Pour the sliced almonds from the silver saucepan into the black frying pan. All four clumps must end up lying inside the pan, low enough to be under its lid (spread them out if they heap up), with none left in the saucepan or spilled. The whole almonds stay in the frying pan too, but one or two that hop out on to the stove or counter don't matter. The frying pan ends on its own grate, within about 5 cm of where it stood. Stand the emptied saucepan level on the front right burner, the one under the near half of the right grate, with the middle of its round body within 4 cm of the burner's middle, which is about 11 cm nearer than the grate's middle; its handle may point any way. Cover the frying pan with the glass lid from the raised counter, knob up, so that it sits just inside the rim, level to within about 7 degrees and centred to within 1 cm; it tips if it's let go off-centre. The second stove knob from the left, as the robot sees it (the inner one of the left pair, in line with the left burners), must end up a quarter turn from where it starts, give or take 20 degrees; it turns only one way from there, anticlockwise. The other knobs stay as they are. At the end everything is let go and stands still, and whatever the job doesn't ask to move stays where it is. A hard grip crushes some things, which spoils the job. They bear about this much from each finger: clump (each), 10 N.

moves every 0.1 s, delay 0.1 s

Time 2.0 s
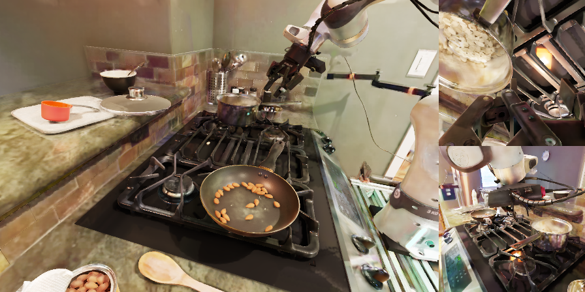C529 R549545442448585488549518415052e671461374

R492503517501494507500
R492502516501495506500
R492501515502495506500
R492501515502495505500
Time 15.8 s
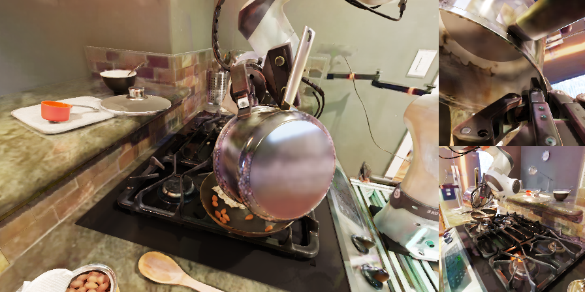C529 R512527330485510402460408497007e619458366

R496489509492502499493
R497488508492501500493
R498488508492501500493
R498488508492502499493
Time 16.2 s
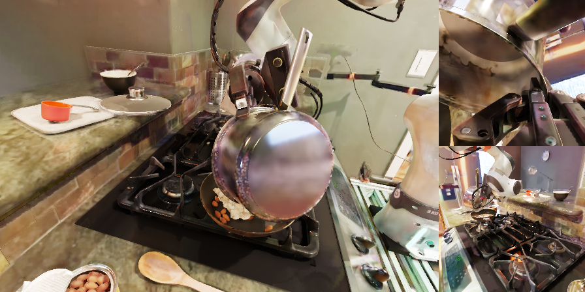C529 R512527331485508401460408498007e618458366

R498491507494502499493
R499495505496501499493
R500497501
hold
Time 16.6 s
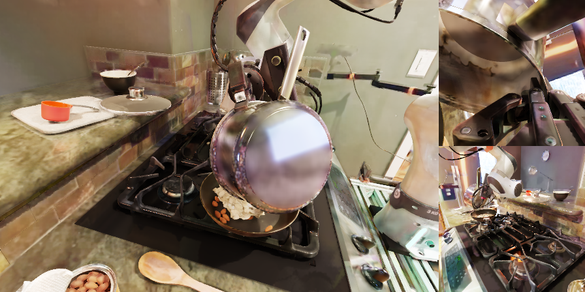C529 R511525333484503401460408504007e617458366

hold
hold
hold
hold
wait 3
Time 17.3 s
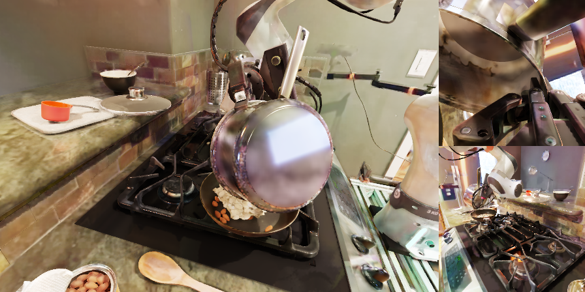C529 R511524333484503401460408504007e617459366

R506492508507499504493
R511485518514498508493
R519480530521497511493
R524477539525498514493
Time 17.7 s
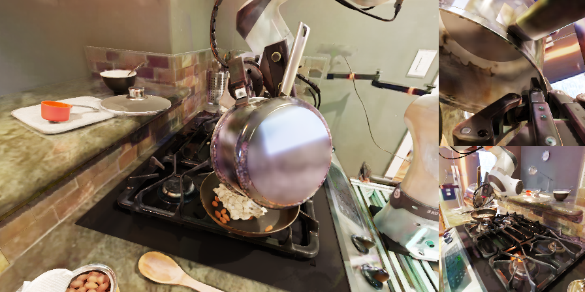C529 R512522335487510401464407496007e620458367

R521482533519500511493
R522485535518500511493
R523491536519499511493
R520497531517499509493
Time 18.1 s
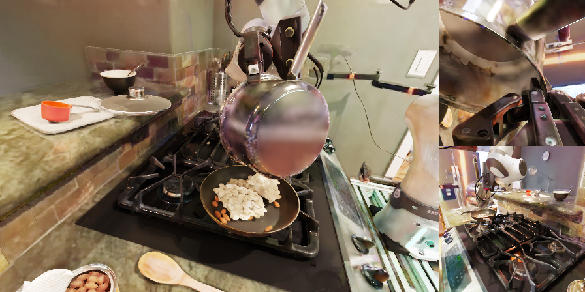C529 R518516345487526404473406478007e631456369

R520497535518499511493
R521498539519499513493
R520499537518499512493
R521499540519498513493
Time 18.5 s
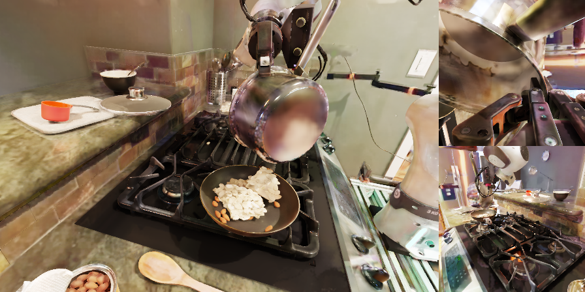C529 R524514354486539409480409464007e639455371

R523500542520498513493
R520501540519498513493
R521502543519498513493
R522504545520498514493
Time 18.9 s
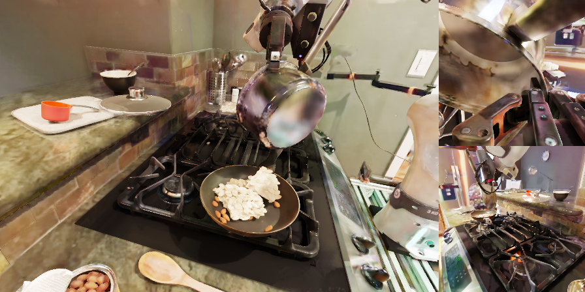C529 R530513365484551415489414450007e647455371

R521505543520498513493
R522507544520497514493
R523508544520497514493
R522510543520497514493
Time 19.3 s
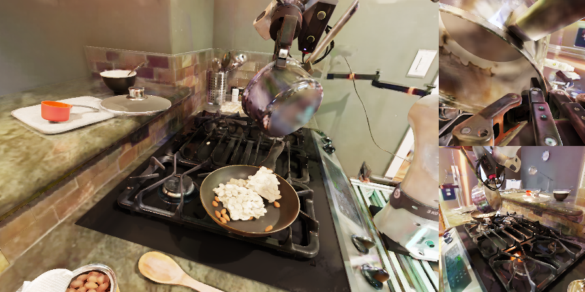C529 R537514377481562424497422437007e654456371

R523512544520497514493
R523514544521496514493
R522514542520496514493
R522516543521496514493
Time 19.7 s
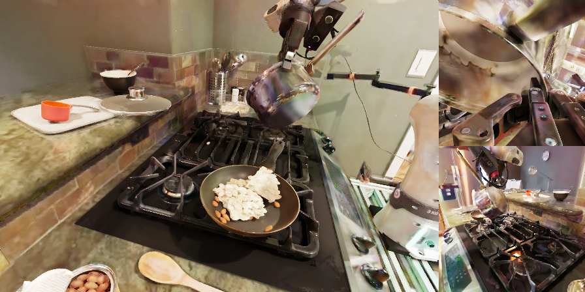C529 R544517389476571434504433426007e661457370

R523517544522495515493
R522518543522495514493
R522519543522495514493
R521520543523495514493
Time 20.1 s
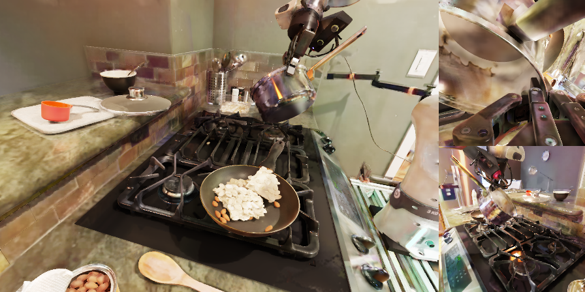C529 R550521401471578445511446417007e668459368

R520520540522494514493
R520522540523494514493
R520524541523494515493
R518522539523494514493
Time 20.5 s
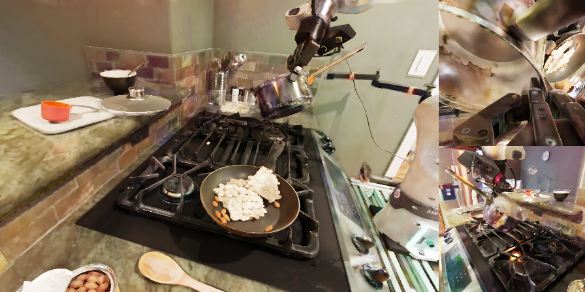C529 R556528411465583458516461409007e674461366

R518524538523493514493
R518526538525493515493
R515524535524493514493
R515527533525493514493
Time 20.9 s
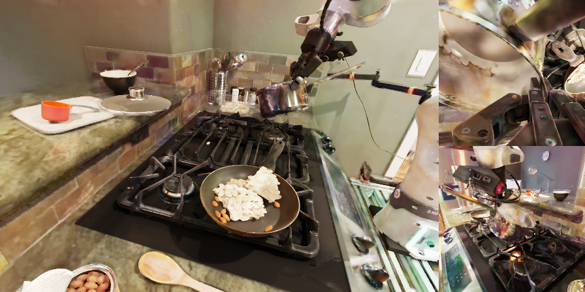C529 R562536421457585470521477405007e680464363

R514529532526492514493
R512525529524492513493
R511528527525492513493
R509528525526492513493
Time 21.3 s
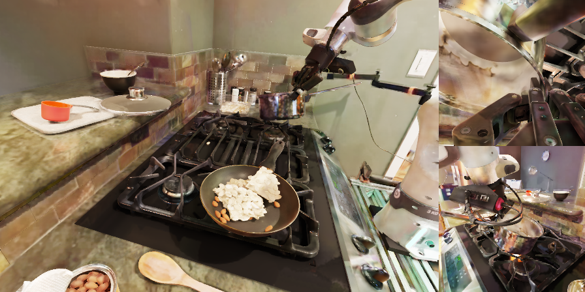C529 R566546428450585482524493403007e685466361

R508527523526492513493
R506523518523493510493
R503518514519493509493
R501512512517493507493
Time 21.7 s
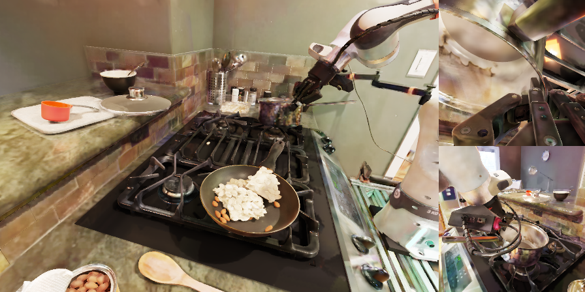C529 R569557433444583492525507403007e688468360

R500509511516493506493
R500509509514493504493
R499509508513494504493
R499510506512494503493
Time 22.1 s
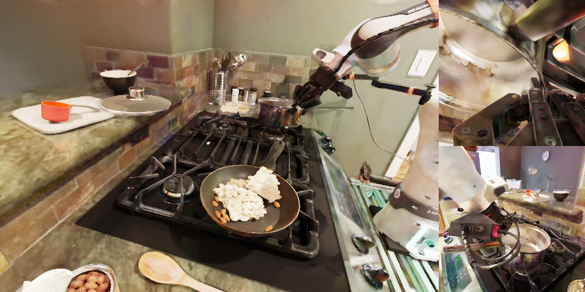C529 R569559435441581496525513404007e689469361

R499512506512494502493
R500513505511494502493
R500513504510494501493
R500511503510494501493
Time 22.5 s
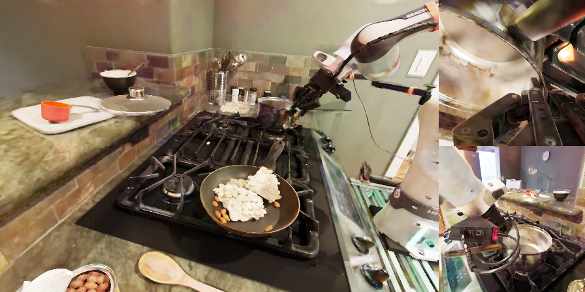C529 R569561436440580498524517404007e689469362

R500510502509494500492
R500509502509494500492
R500508502509494500492
R500508502509494500492
R500508502509494500492
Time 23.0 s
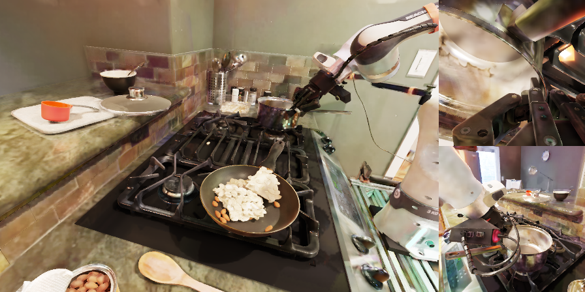C529 R569561436440580499526518405007e690469362

R500506502507495500492
R499503502505497500492
R500501502503498500492
R500502501
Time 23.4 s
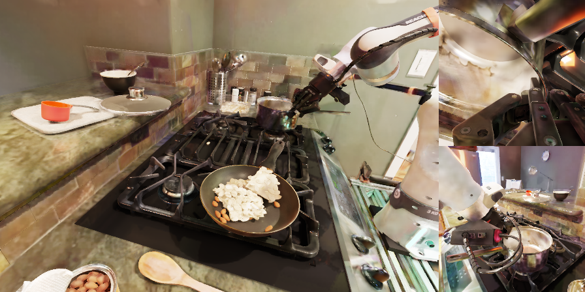C529 R569563436439580501529523407007e690470363

hold
hold
hold
hold
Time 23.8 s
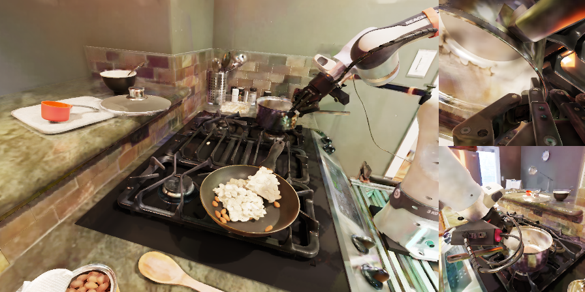C529 R569563436439579501529524407007e690470363

hold
hold
hold
hold
R501501501500500500540
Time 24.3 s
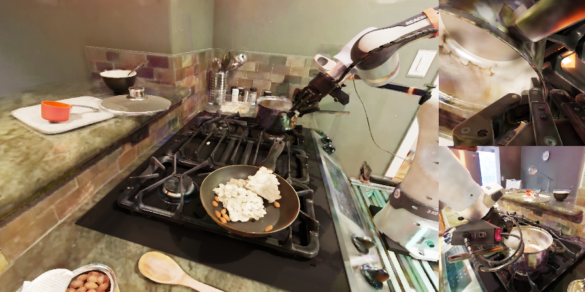C529 R569563436439579501530524408007e690470363

R501501501500500500540
R501501500500500500540
R500499501500501500530
R499496502500501500520
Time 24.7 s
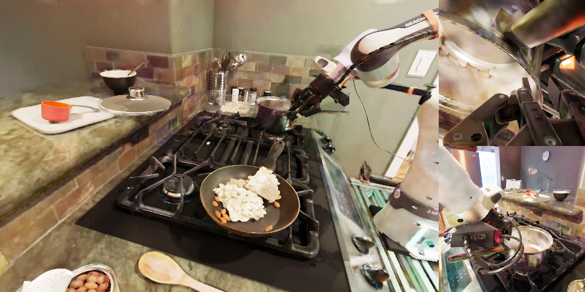C529 R569564436439580501530525408037e690470363

R499496502500501500511
R499496501
R499496501
R499496501
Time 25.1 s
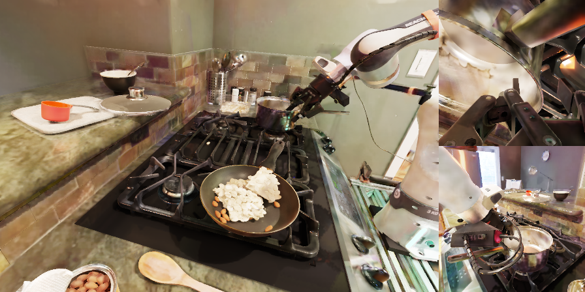C529 R569564436439579502530525408048e690470363

R499497501
R500498501
hold
hold
